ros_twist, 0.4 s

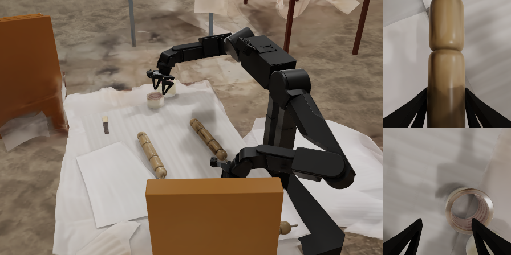R 302 -506 107, 31 10 -95, 35 -94 1, 67. L 287 273 99, 44 -22 -87, -44 -90 1, 48. Camera 823 1425 1239, -28 -78 -56, -94 34 0

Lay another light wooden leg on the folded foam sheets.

right_twist: {linear: {x: 0.000, y: 0.000, z: 0.000}, angular: {x: 0.00, y: 0.00, z: 0.00}}
right_gripper: {position: 0.068}
left_twist: {linear: {x: -0.017, y: 0.111, z: -0.005}, angular: {x: -0.01, y: -0.03, z: 0.31}}
left_gripper: {position: 0.005}
